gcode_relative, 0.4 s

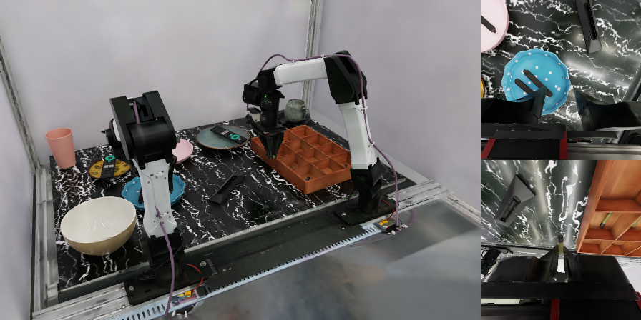R 275 -131 107, -9 11 -99, 3 -99 -12, 9. L 298 226 82, 25 -66 -70, -93 -37 2, 62. Camera -633 421 705, 78 -37 -51, -44 -90 0

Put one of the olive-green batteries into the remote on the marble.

T1 G91 G1 X-3.7 Y45.2 Z-0.8 A-0.8 B3.0 C-10.7 S0.0
T2 G91 G1 X0.0 Y0.0 Z0.0 A0.0 B0.0 C0.0 S61.8
